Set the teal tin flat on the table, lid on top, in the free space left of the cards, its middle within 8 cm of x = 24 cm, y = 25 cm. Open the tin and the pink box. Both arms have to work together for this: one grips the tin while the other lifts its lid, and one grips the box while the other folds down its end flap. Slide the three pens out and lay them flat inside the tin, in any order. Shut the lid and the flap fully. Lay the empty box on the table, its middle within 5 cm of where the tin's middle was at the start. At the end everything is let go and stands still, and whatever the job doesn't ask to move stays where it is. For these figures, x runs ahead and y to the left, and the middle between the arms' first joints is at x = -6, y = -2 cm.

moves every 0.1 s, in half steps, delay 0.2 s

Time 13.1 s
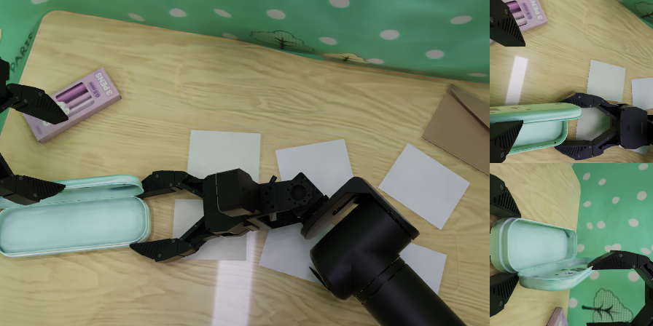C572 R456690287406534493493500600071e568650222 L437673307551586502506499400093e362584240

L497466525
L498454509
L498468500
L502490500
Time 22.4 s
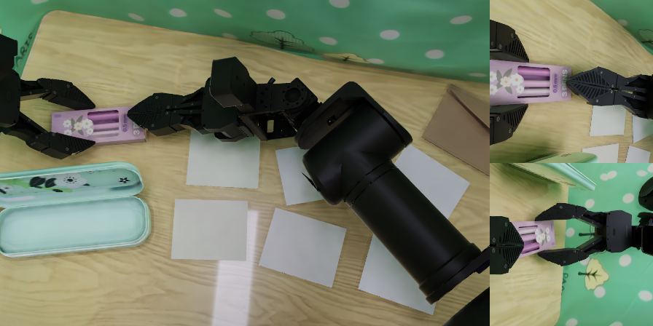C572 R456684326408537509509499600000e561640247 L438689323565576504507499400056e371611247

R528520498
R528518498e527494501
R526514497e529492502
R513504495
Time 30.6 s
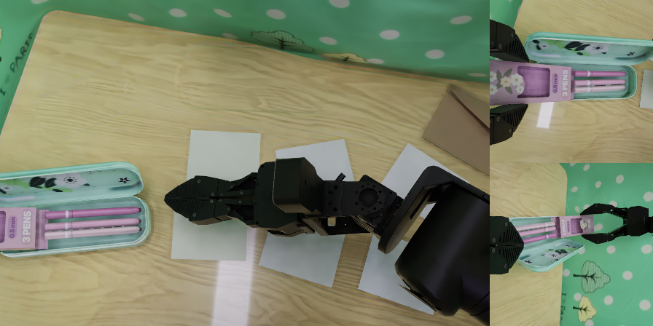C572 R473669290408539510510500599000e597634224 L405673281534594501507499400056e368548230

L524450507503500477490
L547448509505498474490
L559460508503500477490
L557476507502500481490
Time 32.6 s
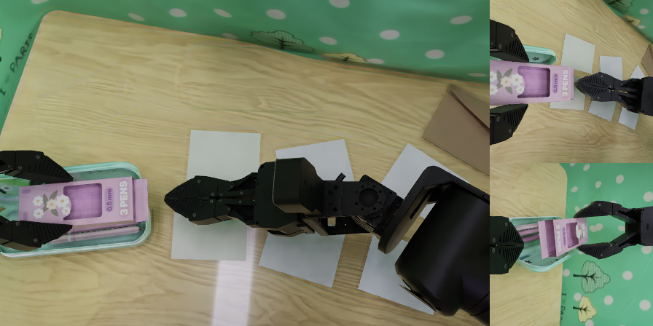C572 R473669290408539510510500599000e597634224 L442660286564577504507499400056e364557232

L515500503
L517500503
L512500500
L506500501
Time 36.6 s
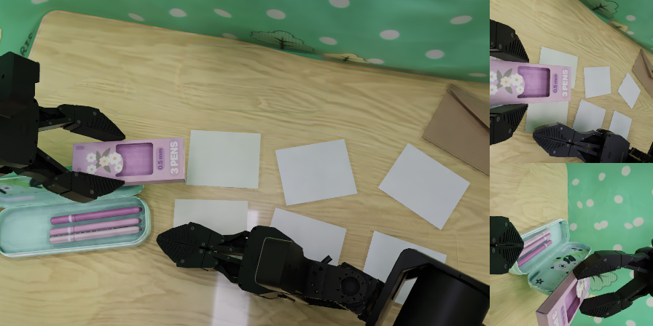C572 R469677277411536526528499596000e597638210 L458661301564577501503499400056e363587242

R451532481497512505500e448534466 L533504552502500500490
R456532485498510502500 L532510548500502500490
R456530483498508500500 L532516547
R469520488 L530522545500502500490
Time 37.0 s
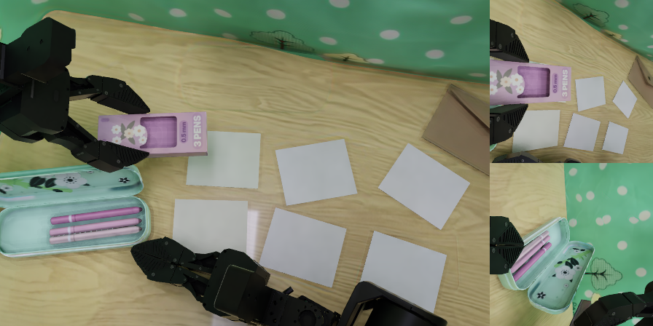C572 R460683275413534535537499593000e588644204 L465662311564577501502500400056e369606248

R482516489 L527526541
R493510497 L525532540
R498504498 L525534540500502500490
L524536538
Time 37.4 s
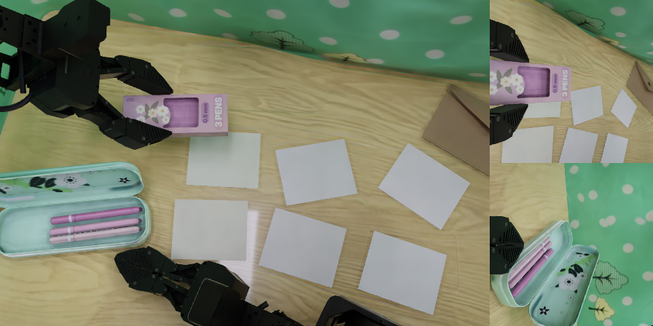C572 R454686273414534537539500592000e582647203 L472667319564577500500500400056e377616255

L524536538
L524536538498502500490
L524536538
L522536538500502502490
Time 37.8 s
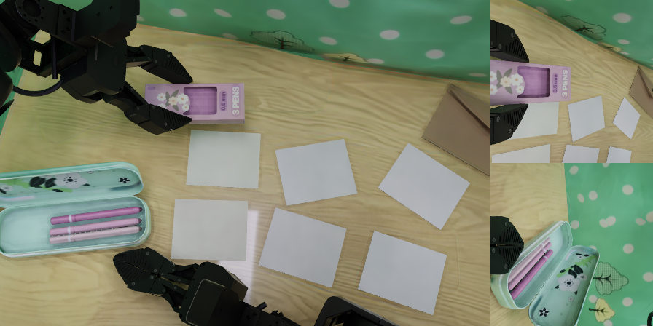C572 R454686273414534537539500592000e582647203 L477673326564577500499500400056e384621260

L520536537
L511522524
L508522519
L508524521
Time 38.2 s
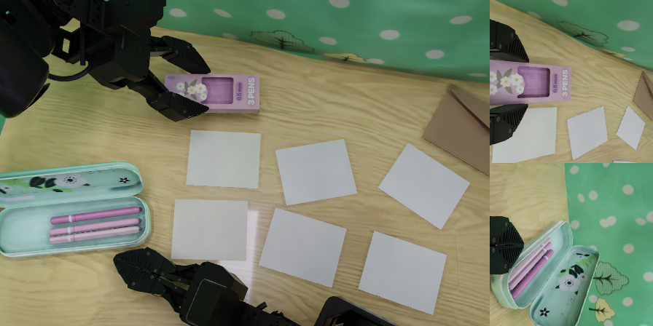C572 R454687273414534537539500592000e582647203 L483680333564577498496500400056e393625266

L510526518
L503518516
L502514512
L502514510
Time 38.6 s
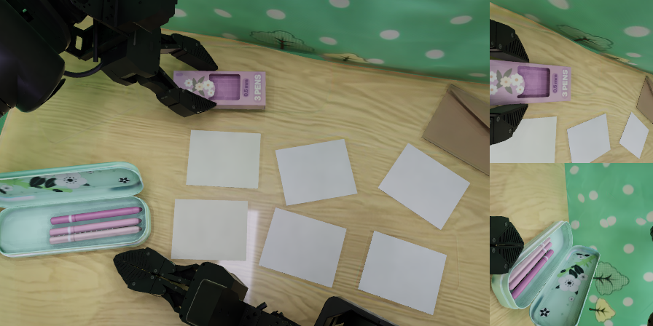C572 R454687273414534537539500592000e582647203 L485684336564577498497500400056e397626268

L502514508
L499514506
L500514508
L499512506
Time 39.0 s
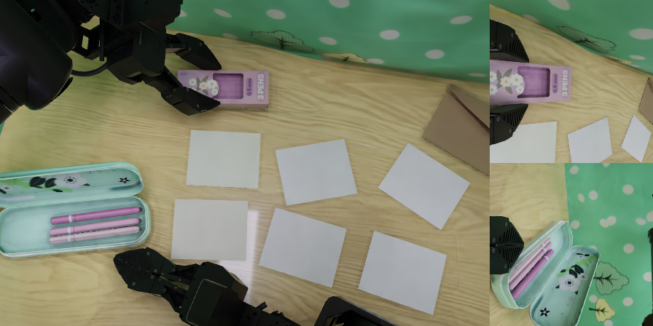C572 R454687273414534537539500592000e582647203 L486686338564577498496500400056e400627270

L497510505
L497508505
L496506503
L496504503
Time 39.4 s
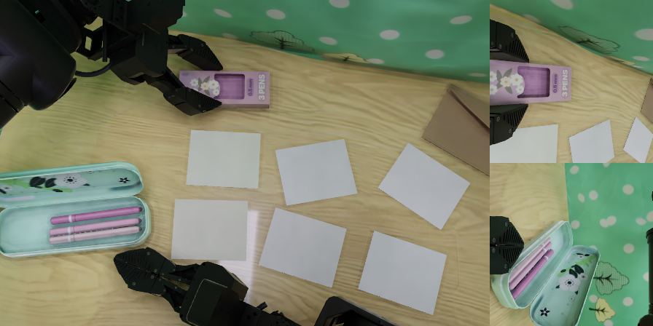C572 R454687273414534537539500592000e582647203 L487688339564577498497500400056e401627270

L496502503
L496504503
L496502503
L496502503
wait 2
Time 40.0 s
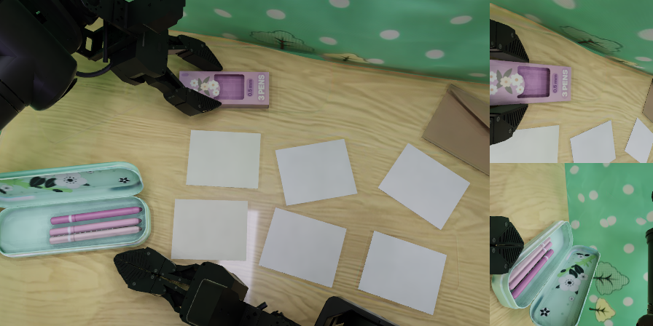C572 R454687273414534537539500592000e582647203 L487689339564577498497500400056e401627270

hold
hold
R498500500 L500500500500502500517
L500500500500502500517
R494502501 L498492498500500500515
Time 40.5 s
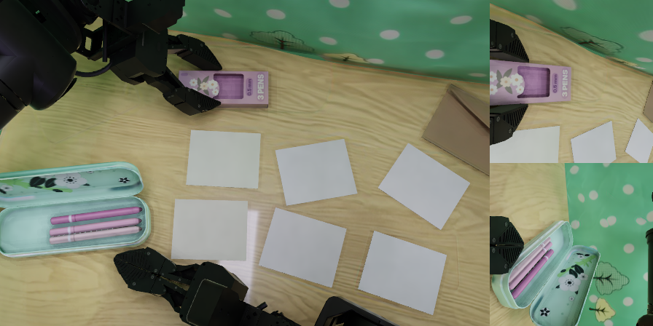C572 R454687273414534537539500592000e582647203 L486689339564577498497500400056e401627270

R492502502 L497484496500500500507
R492500502 L483462487498498502500
R492500502 L469446480
R493500504 L474450483502500502500
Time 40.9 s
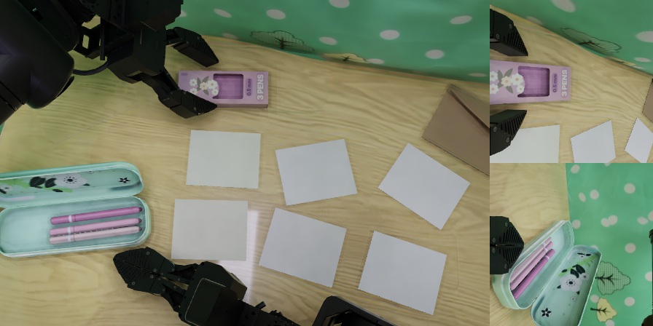C572 R453687273414535537540500592000e581647203 L485687338563577498497500400072e400626270

R492498502 L469460476501498504487
R490498502 L459460468499496506487
R492500502 L463464477501496504489
R492500502502498502500 L469472476501498504484
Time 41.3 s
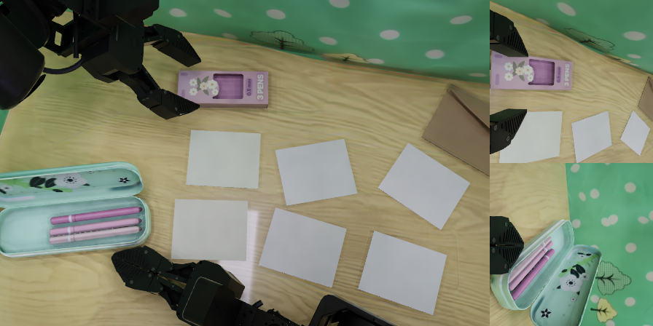C572 R453688273414535537540500592000e581647203 L478678334561579499499499400066e392622267

R490500502 L461480471499496504487
R491500504 L455484470501496504479
R493498504 L455490468501496506485
R495498503 L454496466499496506478
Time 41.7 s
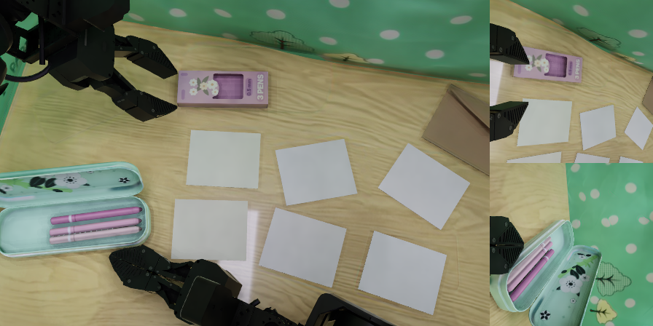C572 R452688274413534537539500592000e580648204 L471673330559581501502499400050e384618263

R495498503 L454496466499498504484
R495496505 L453500469499498504478
R497496505 L455500468499496506485
R497496505 L458500464499496506479
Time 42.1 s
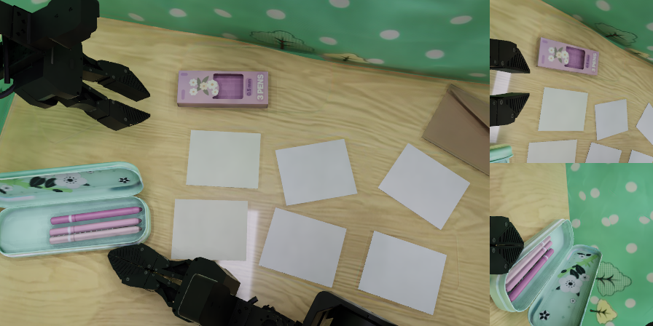C572 R451689274413534537539500592000e579648204 L460672323555583502506499400024e375612255

R497498505 L461498459501498504485
R497498505 L466500454501498504493
R499498504 L472500451e472454465
R499496504 L485494446e476448470
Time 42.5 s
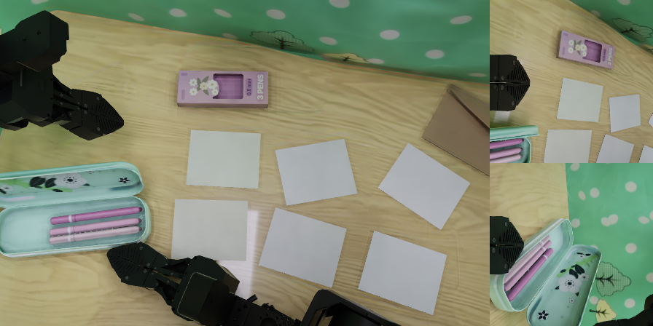C572 R451689275413534537539500592000e579648205 L451672316552585504509500400000e368604248

R498496502 L493490444
L499484445
L503482446
L507488443
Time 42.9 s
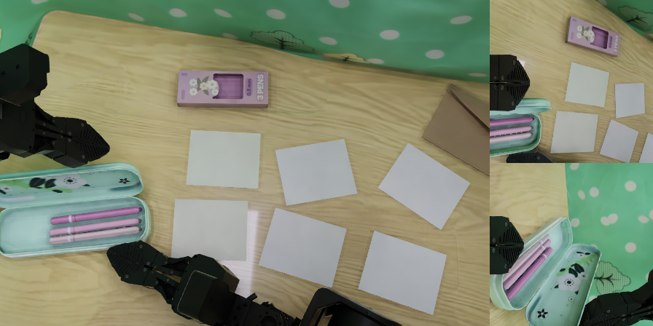C572 R451688275413534537539500592000e579648205 L448670306551586505510500400000e363591242

L506496440
R502498498 L506508438
R503496495 L504516440
R510494488 L505526444
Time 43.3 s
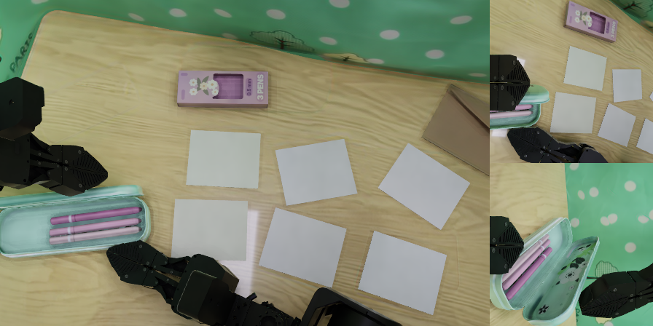C572 R451688275413534537539500592000e579648205 L449668296551586506510501400000e362576240

R517492482 L506532448
R521488483 L505538456
R524486489 L505538464
R525484493 L505534476
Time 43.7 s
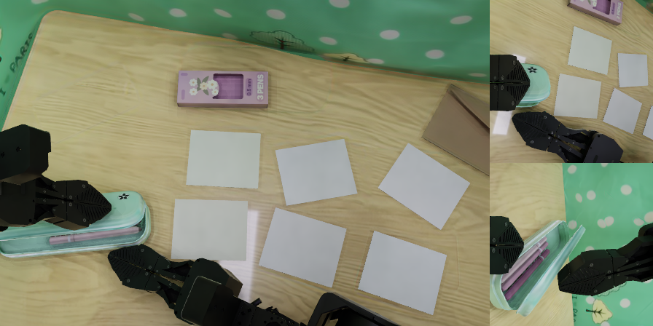C572 R452686274413533537539500592000e581647204 L450672287551586505509501400000e362571239

R525484495 L505528485
R526482497 L501520494
R526482499 L500516498
R526482497498500498514 L500506500
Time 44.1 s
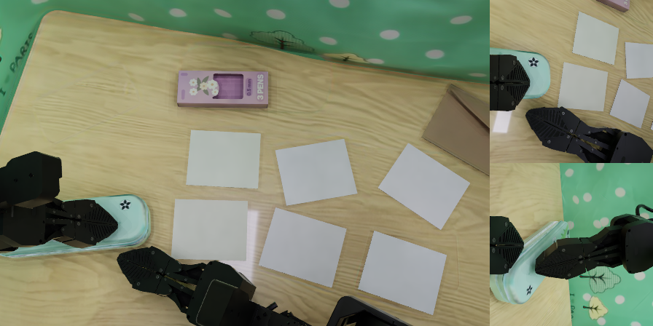C572 R456682272413533536539500592000e585645203 L451679282551586504509500400000e362574239

R526482497498500498506
R524480497500500500521 L491476508498500500514
R524482495500500500517 L487452515498500500510
R519486494500500500534 L484444530502500500538
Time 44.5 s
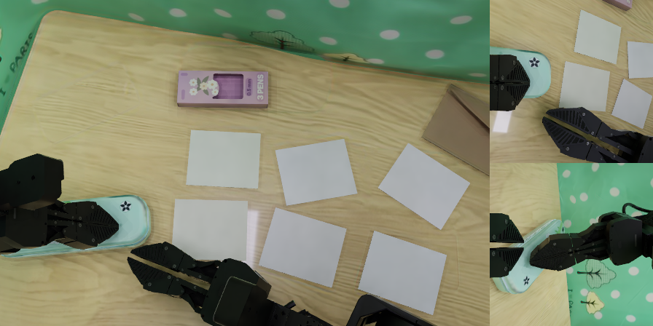C572 R461678272413534536539500592006e590643202 L451680282551586504509500400000e362576239

R516492497500500498526 L483450528502500500532
R514496497500500498517 L483460526502500500523
R512496498500500500506e504496489 L486468523502500500508
R507498496e502498487 L489474518
